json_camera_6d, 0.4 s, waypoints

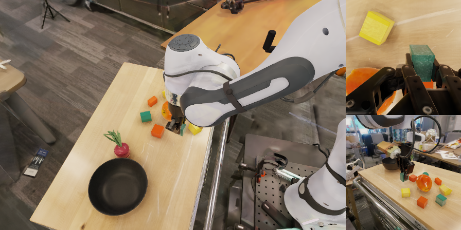R 22 43 779, 0 58 81, -49 71 -51, 27. Camera 722, 0 -59 -81
{"arm": {"position": [0.022, 0.043, 0.779], "rotation": [0.872, 0.398, -0.286, -0.490, 0.709, -0.507], "gripper": 0.027}}

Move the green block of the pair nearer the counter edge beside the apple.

{"arm": {"position": [0.018, 0.061, 0.802], "rotation": [0.867, 0.403, -0.294, -0.499, 0.704, -0.506], "gripper": 0.000}}
